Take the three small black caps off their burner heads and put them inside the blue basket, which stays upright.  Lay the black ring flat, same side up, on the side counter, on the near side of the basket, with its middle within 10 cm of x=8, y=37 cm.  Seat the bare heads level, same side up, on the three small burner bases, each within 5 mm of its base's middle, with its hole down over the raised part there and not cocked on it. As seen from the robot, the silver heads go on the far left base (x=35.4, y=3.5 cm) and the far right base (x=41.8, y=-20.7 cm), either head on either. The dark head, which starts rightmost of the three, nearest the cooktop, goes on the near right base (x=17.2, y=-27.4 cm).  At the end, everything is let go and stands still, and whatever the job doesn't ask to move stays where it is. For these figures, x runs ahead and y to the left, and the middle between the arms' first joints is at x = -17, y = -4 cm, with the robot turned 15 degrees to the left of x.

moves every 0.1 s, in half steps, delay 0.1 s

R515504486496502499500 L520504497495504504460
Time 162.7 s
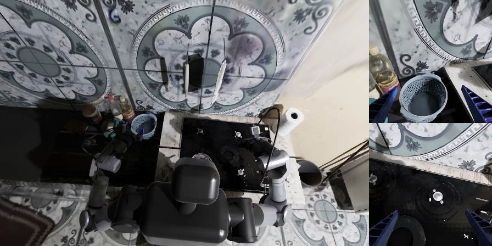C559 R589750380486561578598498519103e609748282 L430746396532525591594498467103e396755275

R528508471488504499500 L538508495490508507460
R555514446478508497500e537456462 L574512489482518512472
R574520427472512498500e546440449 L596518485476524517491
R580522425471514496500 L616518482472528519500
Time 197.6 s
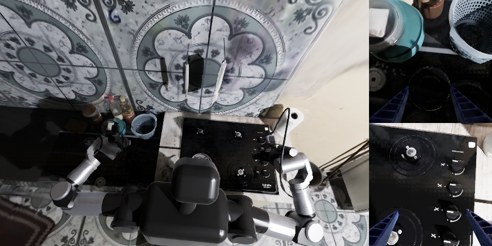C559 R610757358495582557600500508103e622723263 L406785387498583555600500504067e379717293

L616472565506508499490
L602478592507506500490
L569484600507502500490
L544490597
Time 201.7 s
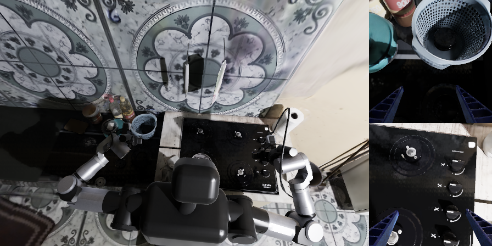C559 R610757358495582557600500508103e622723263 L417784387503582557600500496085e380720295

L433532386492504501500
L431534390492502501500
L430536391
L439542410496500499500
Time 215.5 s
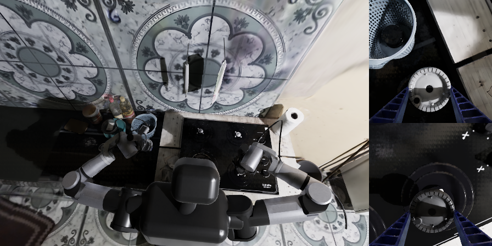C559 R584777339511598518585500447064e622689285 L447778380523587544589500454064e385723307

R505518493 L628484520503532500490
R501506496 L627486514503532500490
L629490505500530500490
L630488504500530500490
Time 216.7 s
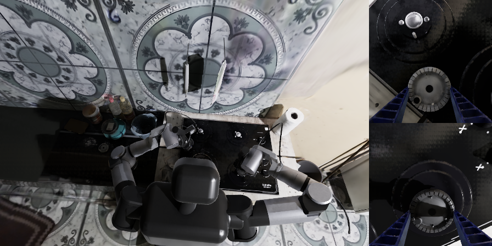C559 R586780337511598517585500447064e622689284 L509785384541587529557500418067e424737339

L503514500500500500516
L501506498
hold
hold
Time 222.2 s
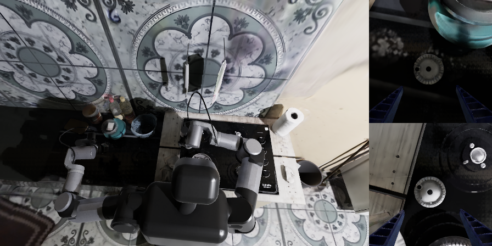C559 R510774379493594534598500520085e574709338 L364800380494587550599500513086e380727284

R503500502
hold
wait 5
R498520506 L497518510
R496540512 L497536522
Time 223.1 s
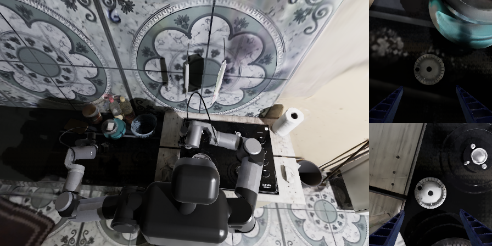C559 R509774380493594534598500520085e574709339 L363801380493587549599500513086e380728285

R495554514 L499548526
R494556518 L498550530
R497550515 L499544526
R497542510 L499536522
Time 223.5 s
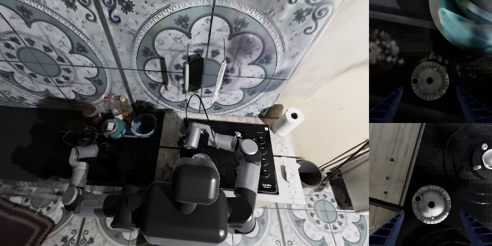C559 R509784383493594534598500520085e572713339 L362810386493587549599500513086e383733291

R498522506500498500464 L499518512500500500464
R499508502500498500464 L500506503500500500464
R499500502500500500478 L500500500500500500477
R500500500500500500486 L500500500501500498487
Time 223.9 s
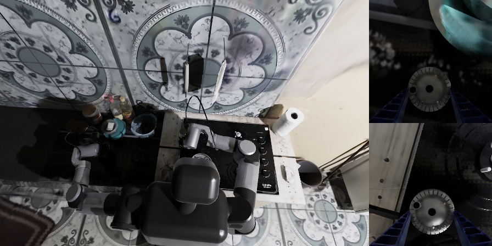C559 R508788384493594534598500520064e571715339 L362814388493587549599500513064e385736294

R500500500500500500487 L502500501501500498487
R498500499500500500487 L500500500500500500487
hold
hold
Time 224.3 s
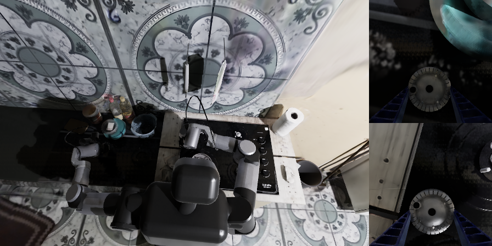C559 R508788384493594534598500520064e571715339 L362814388493587549599500513064e384735294

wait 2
R500482500 L502482501500502500490
R500464500500504500490 L502462501500506500490
R511430505502508501490 L509426501502514501490
R521408508500510500490 L523404499502518501490
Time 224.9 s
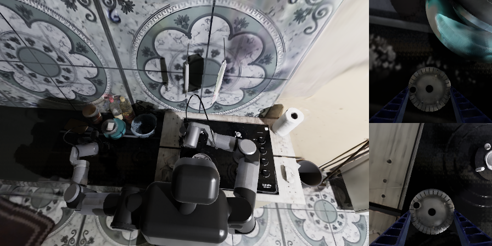C559 R509783384494594533598500518064e572713339 L363808387496587549600499510064e383733293

R559418517502514501490 L562412500502522501490
R591438523502516501490 L598434496500524503490
R619470526501516498490 L621456492499524502490
R617490525500512500490 L622462494500524500490
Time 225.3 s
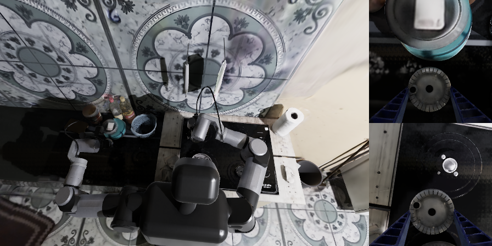C559 R523769387497594534600500508064e580705336 L378793387503587550600500495064e380725290

R621502522500512500490 L625466493500524500490
R621500527502512501490 L624466495502522501490
R620500524500512500490 L627468494502522501490
R622500525499514502490 L627468494500524503490
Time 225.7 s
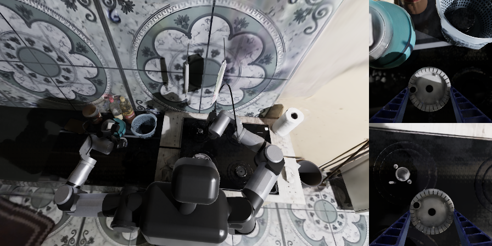C559 R548769392500594535600499501064e595705329 L404786386511587549598499480064e380723292

R622498525499514502490e544510465 L628468500502524501490
R626498526500516500490e536512469 L627470504500524500490
R620510524502516501490 L629474508500522500490
R619520526502514501490 L628474513502520501490e541532581
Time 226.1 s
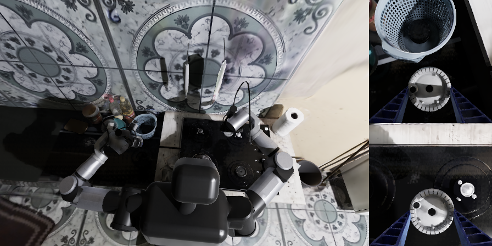C559 R573769397503594534600500492064e603706322 L430780385518587546593500464064e383724302

R592540519500510500490 L630476514502518501490
R565552512500508500490 L631478519501516498490
R535548505 L629480523501516498490
R519536501 L626482526502514501490
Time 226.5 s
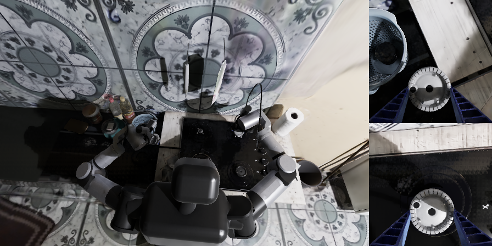C559 R590777401505594534599500486064e606708319 L457776389524587544588499453064e394730320

R506516502 L624486529502514501490
R504506501 L624488532500514500490
L622488532499512502490
L622488532500512500490
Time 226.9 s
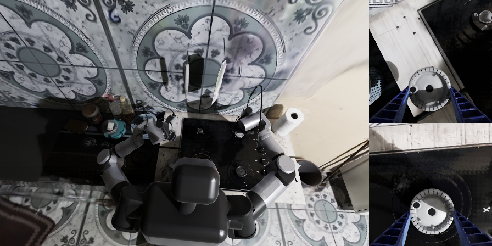C559 R591780401505594534599500485064e606710319 L484773394528587542583500445064e414732336

L622490532500512500490
L622490532500512500490
L621496534502512501490
L615502535502512501490
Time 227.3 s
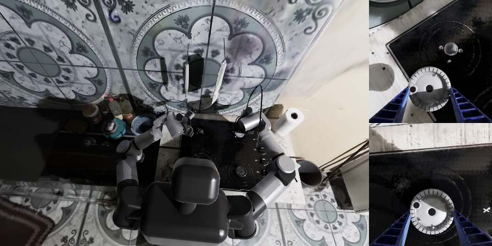C559 R591780401505594534599500485064e606710319 L510771401532586539577499437064e435729345

L591528528499508502490
L563548525
L533550516
L516536509
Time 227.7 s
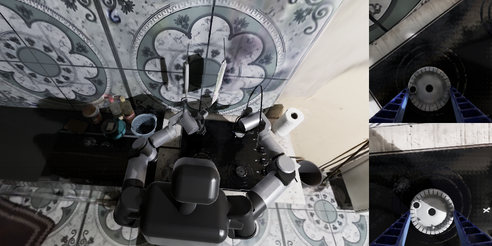C559 R591780401505594534599500485064e606710319 L528777406534587537574500433064e452727347

L503518507
L499508502
hold
hold
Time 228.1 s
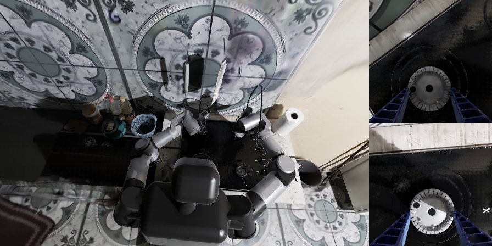C559 R591780401505594534599500485064e606710319 L529780407534587537574500433064e455728346

R500504500
R497508500
R498512499
R500512497
R501510498
R500510500
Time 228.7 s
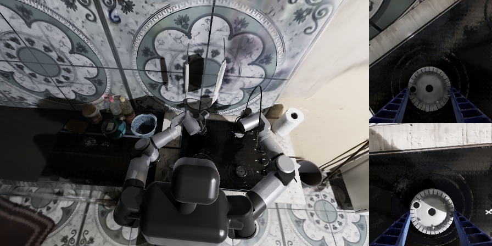C559 R591782401505594534599500486064e606711319 L529780407533587537574500433064e455728346

R501510498
R501510498
R500510497
R500510497
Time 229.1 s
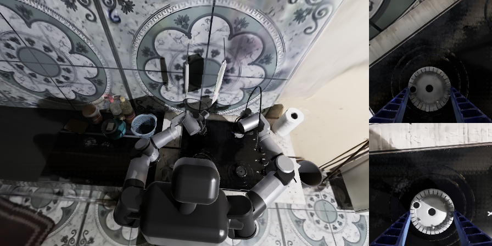C559 R591783401505594534599500485064e606711319 L529780407533587537574500433064e455728346

R500508497
R498506499
R500506500
R501504498
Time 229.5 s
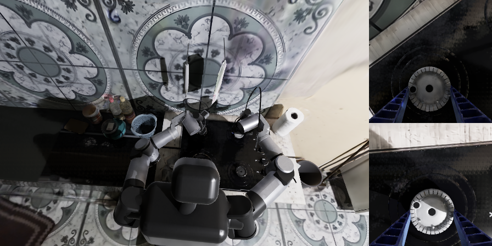C559 R591784401505594534599500485064e606712319 L529780407533587537574500433064e455728346

R500500500
hold
R500500497
R500498497
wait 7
L500506500
L500510500
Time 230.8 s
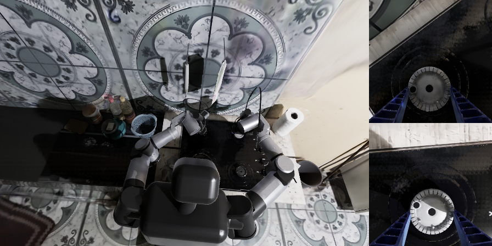C559 R591784401505594534599500485064e606712319 L529780407534587537574500433064e455728346

L500514500
L503512500
L501510498
L502508497
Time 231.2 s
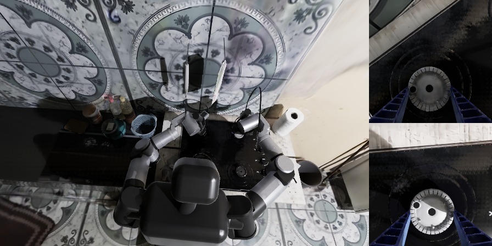C559 R591784401505594534599500485064e606712319 L529783407533587537574500433064e455729346

L502508497
L504506498
L503506500e495494504
L503506500e495492504
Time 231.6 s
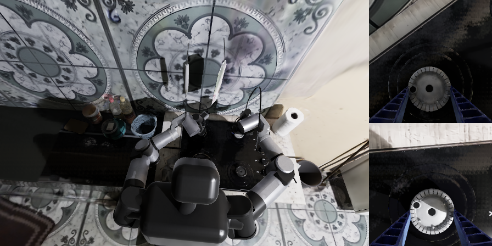C559 R591784401505594534599500485064e606712319 L529784407534587537574500433064e455730345

L500500500
L500500500
hold
hold
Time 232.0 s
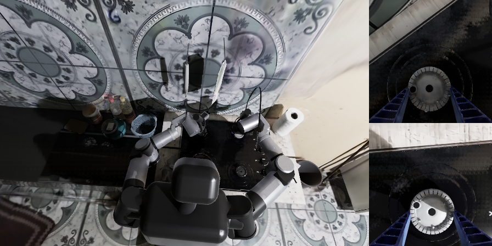C559 R591784401505594534599500485064e606712319 L530784407534586537574500433064e455729346

hold
hold
R500500500500500500523 L501500498500500500523
R500500500500500500523 L501500498500500500523
R500500500500500500515 L501500498500500500516
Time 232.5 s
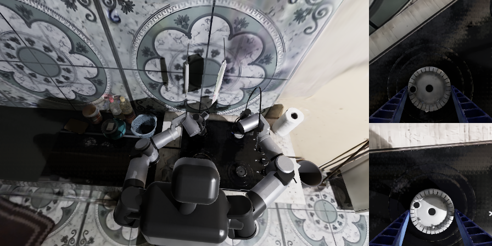C559 R591784401505594534599500485077e606712319 L529785407533587537574500433077e455729346

hold
hold
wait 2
R500484500 L500482500
R500466500 L500466500
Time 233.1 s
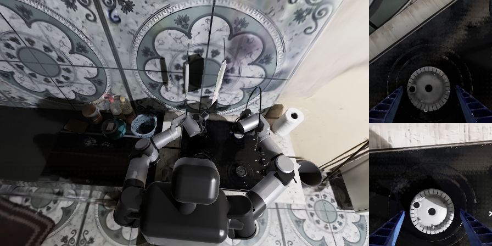C559 R591784401505594534599500485085e606711319 L530784407533587537574500433085e454728346

R496436495 L495434497
R496418485 L487416491
R494420471 L478418479
R491434457 L469432468
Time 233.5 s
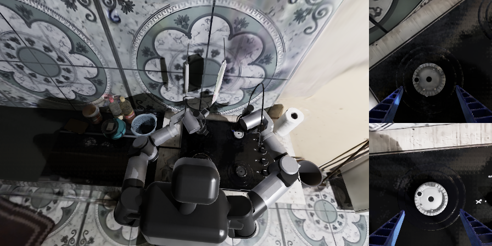C559 R591771398505594534599500485085e608706317 L528772404533587537575500433085e452724348

R492458463 L474456474
R495474477 L484474481
R495490489 L491490491
R500496497 L497494500
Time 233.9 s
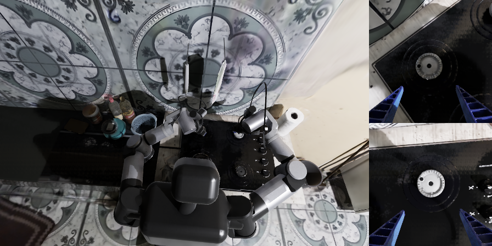C559 R590763391505594534599500485085e611701313 L523764399533587537574500433085e447722348

hold
hold
hold
hold
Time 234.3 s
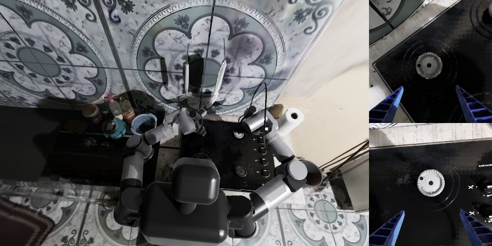C559 R590763391505594534599500485085e612701312 L523763399533587537574500433085e446721348

hold
hold
hold
hold
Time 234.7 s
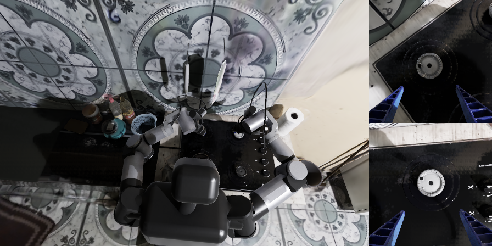C559 R590763391505594534599500485085e612701312 L523763400533587537574500433085e446721348

hold
hold
hold
hold
